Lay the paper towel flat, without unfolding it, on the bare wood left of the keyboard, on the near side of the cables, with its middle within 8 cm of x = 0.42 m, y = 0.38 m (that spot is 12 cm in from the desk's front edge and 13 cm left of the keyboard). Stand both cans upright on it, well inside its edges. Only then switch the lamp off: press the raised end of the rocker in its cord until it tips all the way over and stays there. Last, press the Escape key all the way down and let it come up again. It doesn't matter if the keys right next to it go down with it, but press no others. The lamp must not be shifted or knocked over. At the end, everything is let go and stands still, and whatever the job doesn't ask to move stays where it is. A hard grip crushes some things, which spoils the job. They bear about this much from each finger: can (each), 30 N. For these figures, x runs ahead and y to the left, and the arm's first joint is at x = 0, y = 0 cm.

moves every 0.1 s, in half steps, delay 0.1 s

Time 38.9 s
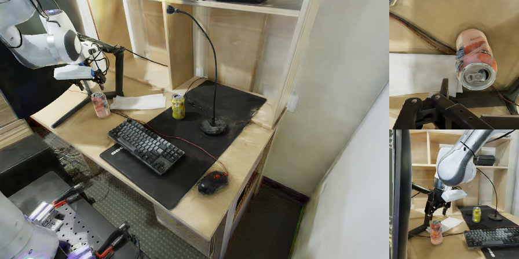C541 R383620461499597524400500495089e401497345

hold
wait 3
R500504500500492500500
R503512503500486500500
R504520507500476500500
R504528510499468501500
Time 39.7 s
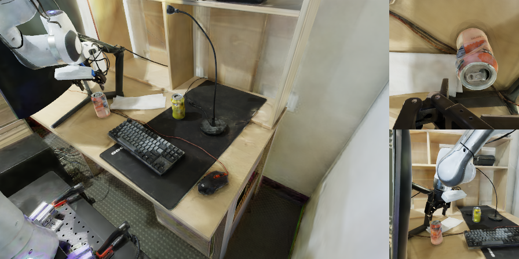C541 R383621461499597524400501492089e402499347

R504538516499470501500
R503544517500474503500
R499550518500482503500
R496552518500486503500
R496548518500490503500
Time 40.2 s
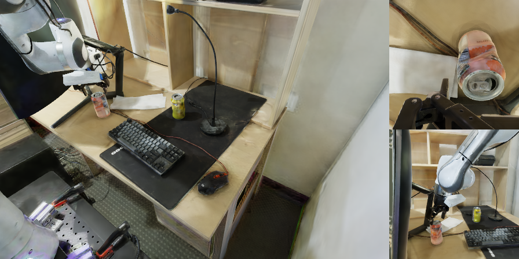C541 R384628463496597523402501481089e404502351

R499542518501492501500
R501526516501494501500
R500514511
R500504508
R500498506
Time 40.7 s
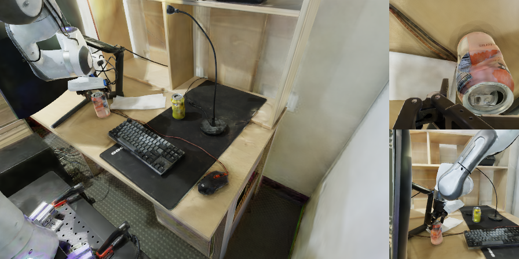C541 R383634465494597523402499480089e406506355

R501496504
R500496503
R501498501501494499475
R500500500500496500475
R500500500500498500478
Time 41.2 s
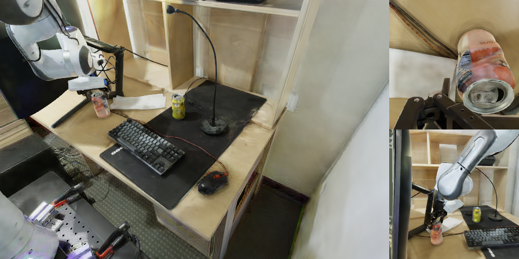C541 R383634466494597524403500478075e406506355

R500500500500500500488
hold
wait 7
R500480497
R500460497
R500432497
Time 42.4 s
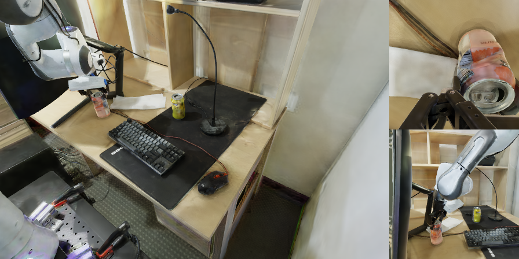C541 R383633466494597524402500478064e406506354

R500408494
R500408489
R503416486
R504444482
R506468480
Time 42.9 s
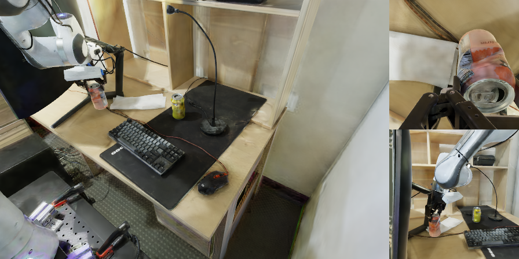C541 R383621468494596526402500478064e404502351

R506484480494498500500
R506490480494498500500
R504490482
R504490484
R503490489
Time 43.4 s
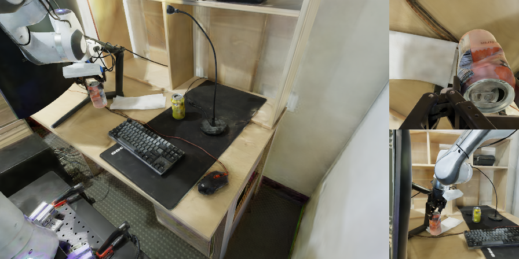C541 R383620467494597524403500478064e405501349

R501492490
R500496492
R500500494
hold
hold
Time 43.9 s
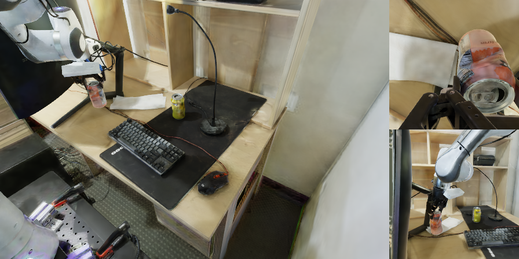C541 R383619465494597523403500477064e405500348

hold
R501500504
R501500504
R501500504
R501500504
R500500506
R499500504
R499500504
R499500504
R499500504
R499500504
R499500504
R499500504
R516496493500504500500
R533494482500508500500
R557490463500514500500
R575486448501520499500
R576484438501520499500
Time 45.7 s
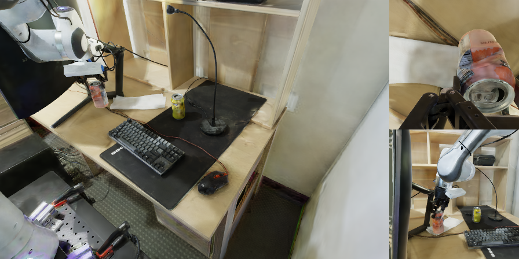C541 R389618464495597524401499483064e405498346

R578482431500520497500
R576482427500520497500
R578480422500520497500
R558486436500516497500
R561486436500516497500
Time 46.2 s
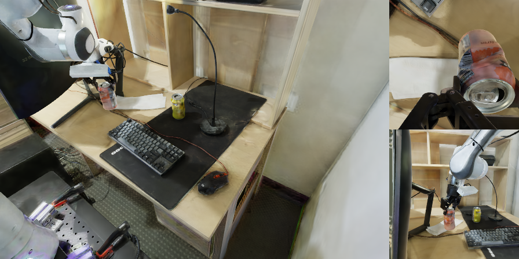C541 R403615454498597524400499496064e405493338

R562486435500516497500
R572486431500518497500
R559488441500514497500
R564490442500514497500
R568492443501516499500
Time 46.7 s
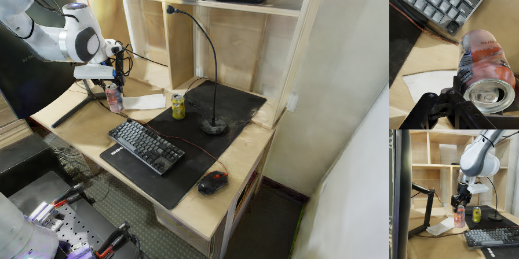C541 R415613446501597524400499507064e404490331

R578492442500518500500
R562494452499514499500
R568498455500514497500
R571502458500516497500
R582504458499518499500
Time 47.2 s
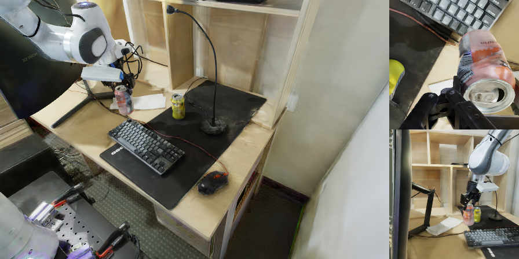C541 R428611440504597524402499518064e404488327

R565504466499514499500
R568508472500516500500
R571510475500516500500
R581514476500520500500
R564514482500516500500
